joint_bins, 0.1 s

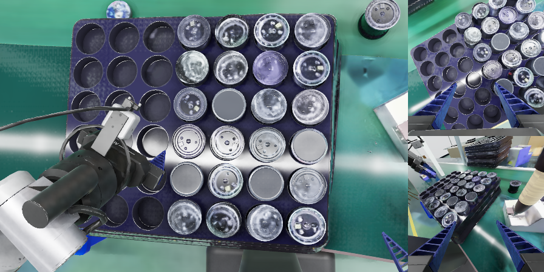R joints 44 -21 -38 -144 -100 71 -138, 205 -239 231, 65 59 -48, 58 -79 -20, 97. L joints -16 62 -1 -141 62 92 69, 338 225 230, 43 -21 -88, -52 -85 -5, 92. Camera 299 -1 901, 7 16 -98, 0 -99 -16

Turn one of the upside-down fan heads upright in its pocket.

128 128 129 128 128 128 128 235 125 129 125 128 129 129 126 228
